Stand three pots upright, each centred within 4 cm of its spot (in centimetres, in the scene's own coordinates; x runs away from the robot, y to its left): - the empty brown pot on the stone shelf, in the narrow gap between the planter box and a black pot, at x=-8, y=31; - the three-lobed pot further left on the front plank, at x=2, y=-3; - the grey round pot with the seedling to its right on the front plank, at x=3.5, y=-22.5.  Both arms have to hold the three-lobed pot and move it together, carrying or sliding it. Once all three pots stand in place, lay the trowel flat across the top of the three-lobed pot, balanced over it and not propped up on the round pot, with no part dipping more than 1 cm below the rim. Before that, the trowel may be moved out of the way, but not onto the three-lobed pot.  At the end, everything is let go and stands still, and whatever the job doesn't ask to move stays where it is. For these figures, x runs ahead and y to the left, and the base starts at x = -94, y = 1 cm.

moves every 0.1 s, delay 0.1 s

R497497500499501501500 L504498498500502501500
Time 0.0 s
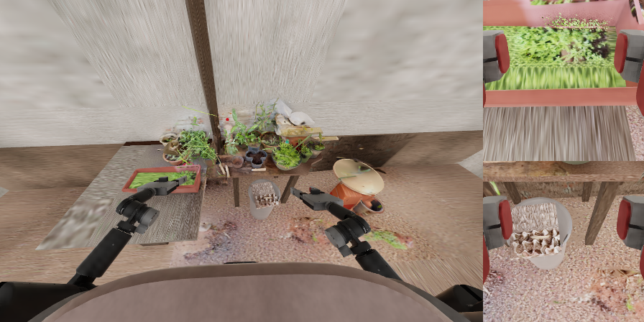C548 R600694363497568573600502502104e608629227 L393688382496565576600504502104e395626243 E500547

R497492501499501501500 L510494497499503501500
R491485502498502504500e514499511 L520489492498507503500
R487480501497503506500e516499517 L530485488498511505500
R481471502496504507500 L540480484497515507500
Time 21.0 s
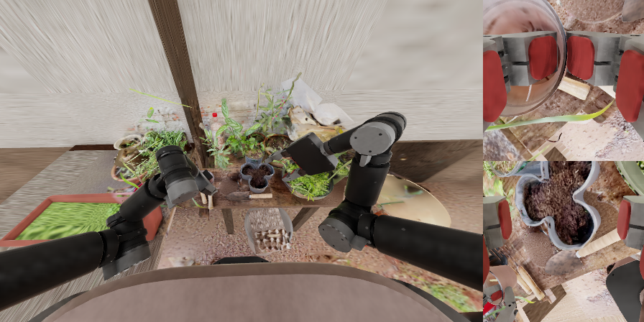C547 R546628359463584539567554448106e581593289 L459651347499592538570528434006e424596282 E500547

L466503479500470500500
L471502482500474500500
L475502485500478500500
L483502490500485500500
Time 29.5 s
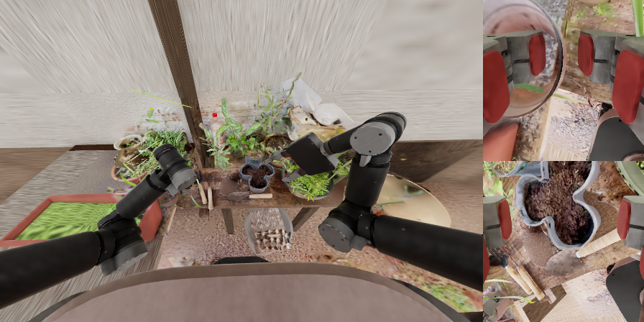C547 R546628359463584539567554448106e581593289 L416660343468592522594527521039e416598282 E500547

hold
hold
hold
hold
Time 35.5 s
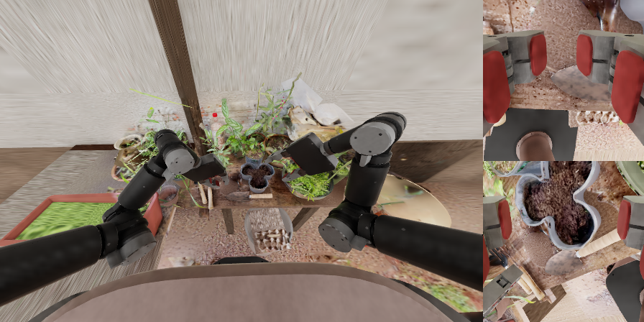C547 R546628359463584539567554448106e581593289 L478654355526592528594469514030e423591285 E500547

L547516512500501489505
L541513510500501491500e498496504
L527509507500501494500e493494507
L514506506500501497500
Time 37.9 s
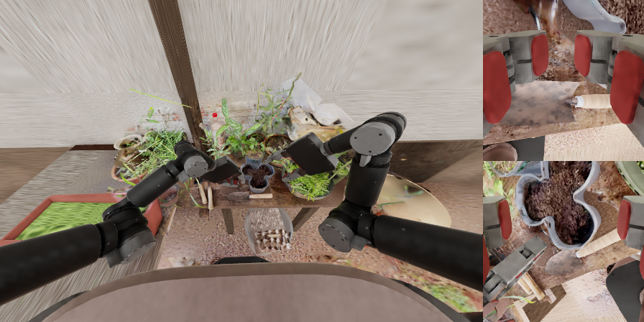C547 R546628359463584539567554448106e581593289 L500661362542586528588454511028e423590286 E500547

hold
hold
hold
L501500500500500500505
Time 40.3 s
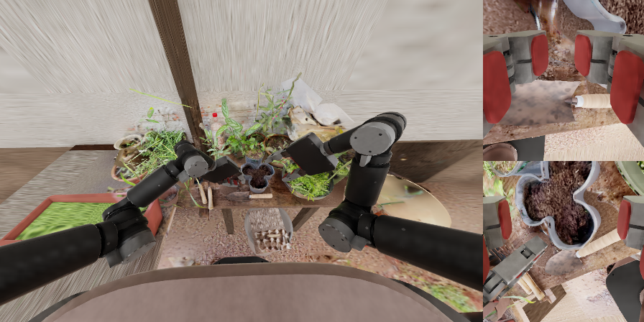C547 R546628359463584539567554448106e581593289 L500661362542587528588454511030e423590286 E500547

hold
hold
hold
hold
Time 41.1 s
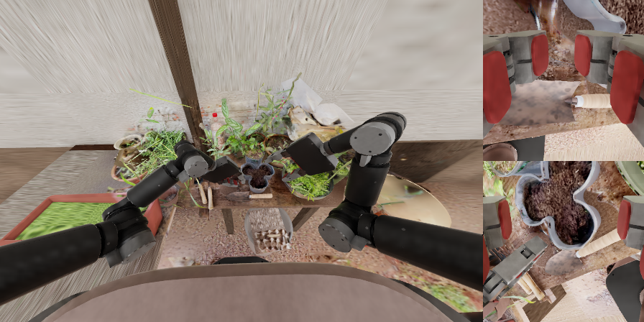C547 R546628359463584539567554448106e581593289 L500661362542587528588454511030e423590286 E500547

hold
hold
hold
hold
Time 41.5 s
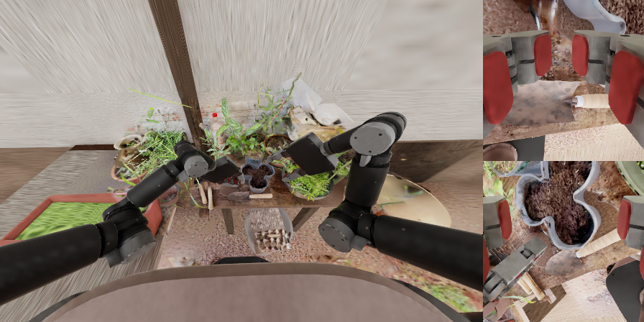C547 R546628359463584539567554448106e581593289 L500661362542587528588454511029e423590286 E500547

hold
hold
L500501500500500500505
hold
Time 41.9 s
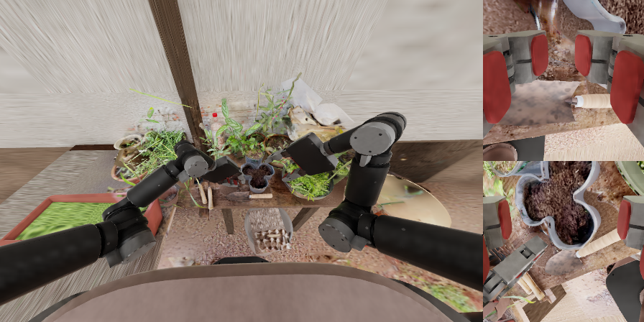C547 R546628359463584539567554448106e581593289 L500661362542587528588454511032e423590286 E500547

hold
hold
hold
hold
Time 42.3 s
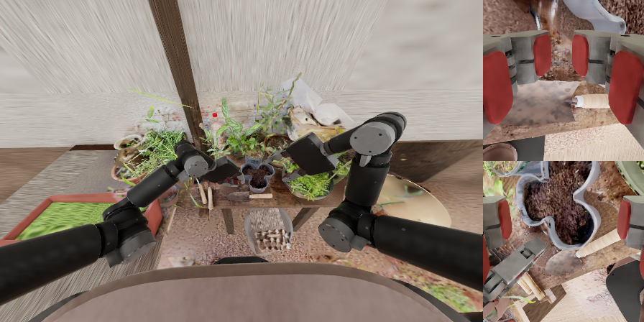C547 R546628359463584539567554448106e581593289 L500661362542587528588454511028e423590286 E500547

hold
hold
L500500500500500500505
hold
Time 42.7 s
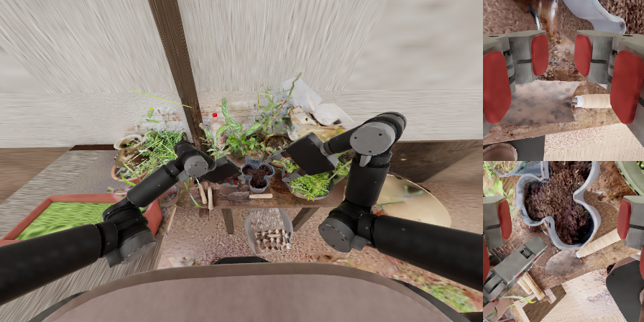C547 R546628359463584539567554448106e581593289 L500661362542587528588454511031e423590286 E500547

hold
L500501500500500500505
hold
hold
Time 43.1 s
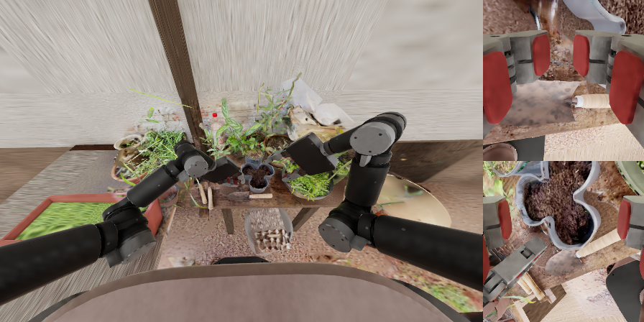C547 R546628359463584539567554448106e581593289 L500661362542587528588454511029e423590286 E500547

hold
hold
hold
hold
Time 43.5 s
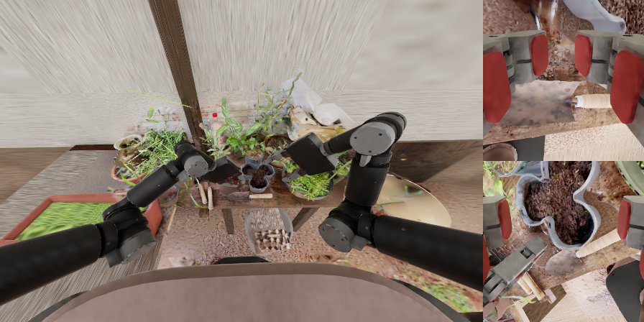C547 R546628359463584539567554448106e581593289 L500661362542587528588454511031e423590286 E500547

hold
L500500500500500500505
hold
hold
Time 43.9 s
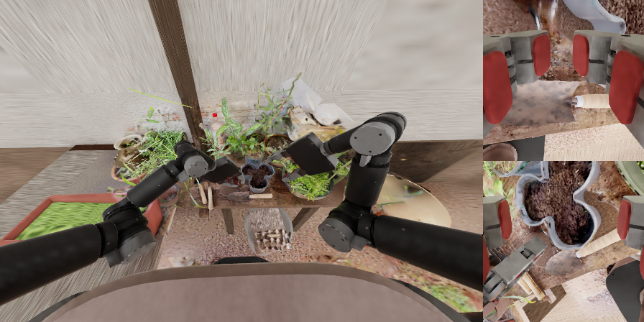C547 R546628359463584539567554448106e581593289 L500661362542587528588454511029e423590286 E500547

hold
hold
hold
hold
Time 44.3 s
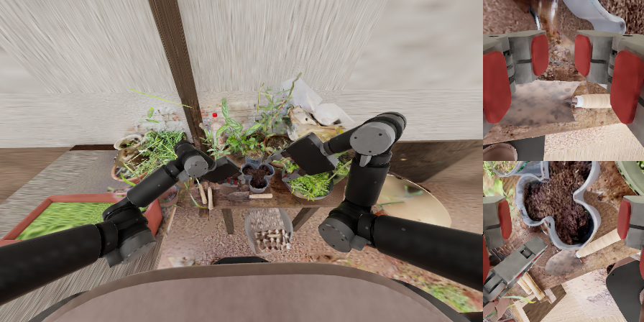C547 R546628359463584539567554448106e581593289 L500661362542586528588454511031e423590286 E500547

hold
L500500500500500500506
hold
hold
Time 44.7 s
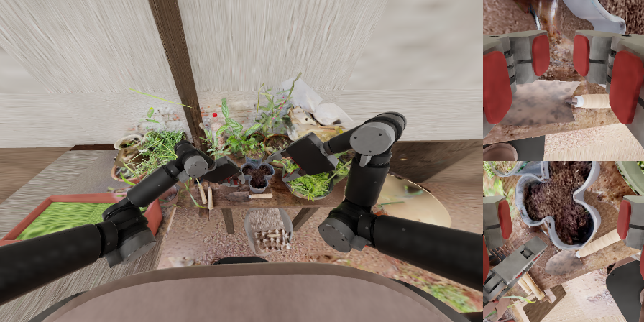C547 R546628359463584539567554448106e581593289 L500661362542586528588454511029e423590286 E500547

hold
hold
hold
hold
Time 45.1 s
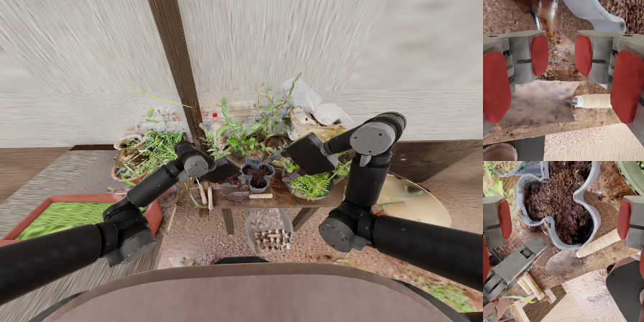C547 R546628359463584539567554448106e581593289 L500661362542586528588454511032e423590286 E500547

hold
L500501500500500500505
hold
hold
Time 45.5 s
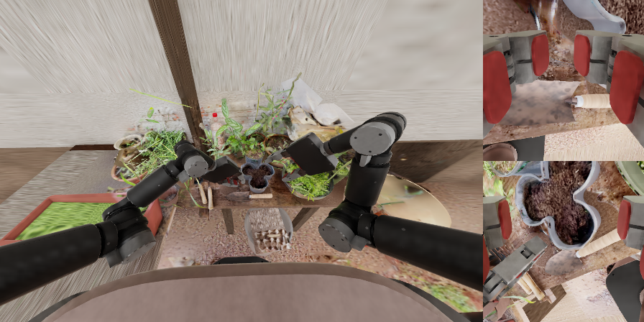C547 R546628359463584539567554448106e581593289 L500661362542586528588454511029e423590286 E500547

L500500500500500500505
hold
hold
hold
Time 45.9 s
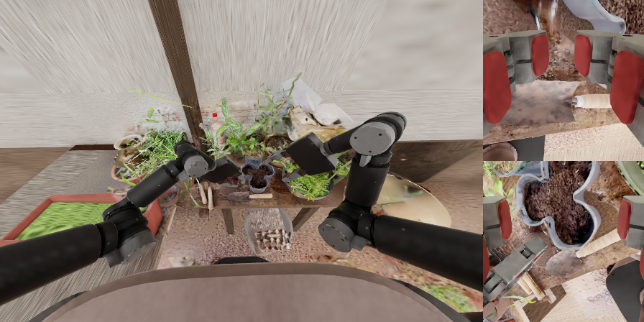C547 R546628359463584539567554448106e581593289 L500661362542586528588454511031e423590286 E500547

hold
hold
hold
hold
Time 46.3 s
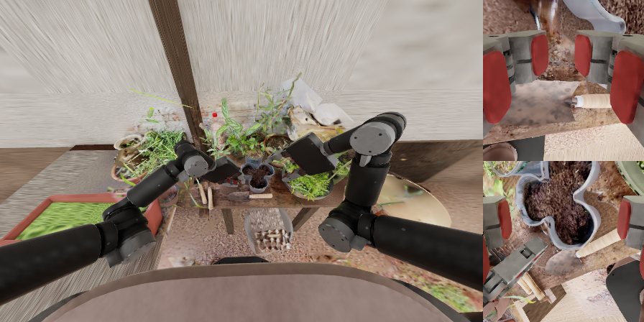C547 R546628359463584539567554448106e581593289 L500661362542586528588454511029e423590286 E500547

L500501500500500500505
hold
hold
L500500500500500500505
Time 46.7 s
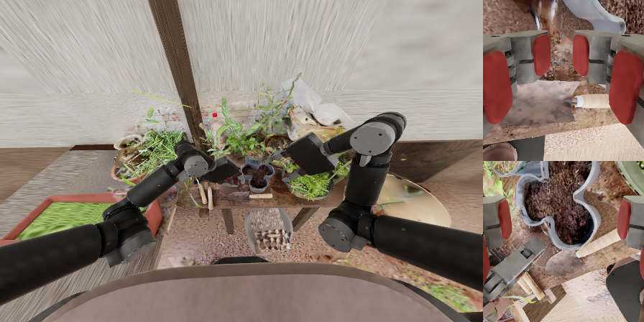C547 R546628359463584539567554448106e581593289 L500661362542586528588454511029e423590286 E500547

hold
L501505500
L503510500
L504515499
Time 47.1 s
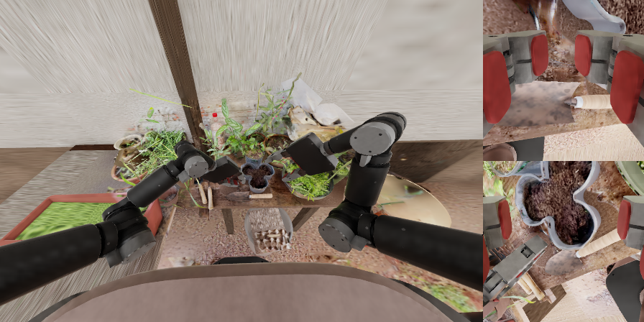C547 R546628359463584539567554448106e581593289 L500661362542586528588454511032e423590286 E500547

L505518498e493505500
L504515493500501500500e490507500
L500510491
L501505488500500500505
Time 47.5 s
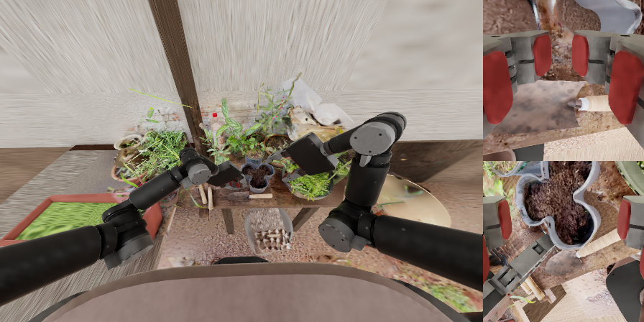C547 R546628359463584539567554448106e581593289 L503668360543586528588453511029e422592285 E500547

L500502486
L500501483
L501501482
L501501485e493510494
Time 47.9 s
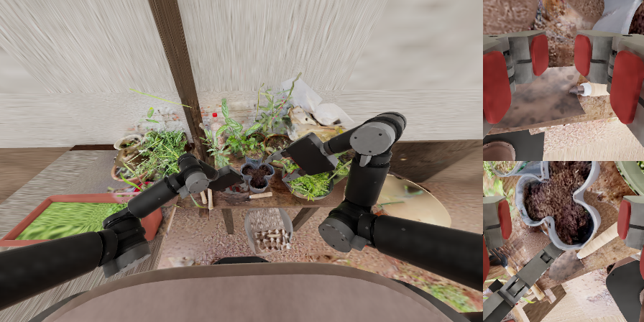C547 R546628359463584539567554448106e581593289 L503668355543586528588453511031e421597282 E500547

L500501488e494508495
L500501494
L500501498
L500500499500500500505
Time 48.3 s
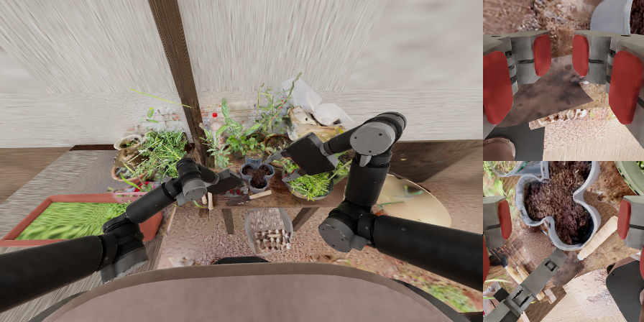C547 R546628359463584539567554448106e581593289 L504668350543586528588453511029e419600280 E500547

hold
hold
hold
hold
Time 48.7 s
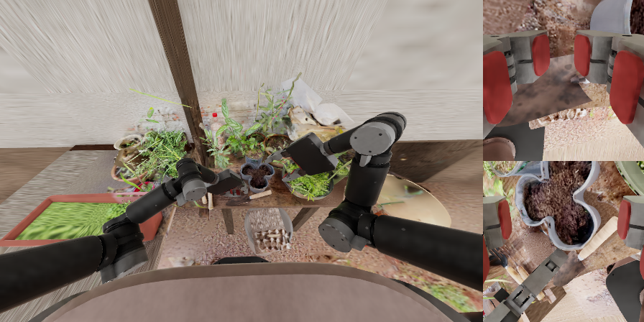C547 R546628359463584539567554448106e581593289 L504668350543586528588453511030e419600280 E500547

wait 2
R500500502499503500500 L500498503
R500501503498505501500 L500495506
R499501507497510502500 L499488506
R499502511496516503500e505500503 L498482505
